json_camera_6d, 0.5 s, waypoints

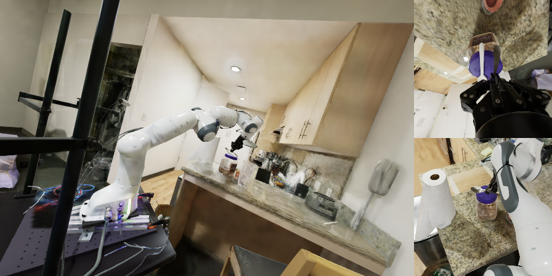R 214 110 1149, -52 72 46, -80 -23 -55, 5. Camera 344, 30 -95 -8
{"arm": {"position": [0.214, 0.110, 1.149], "rotation": [0.285, 0.658, -0.697, -0.803, -0.233, -0.548], "gripper": 0.005}}

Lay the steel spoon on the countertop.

{"arm": {"position": [0.125, 0.109, 1.065], "rotation": [-0.139, 0.422, -0.896, -0.942, -0.335, -0.012], "gripper": 0.000}}
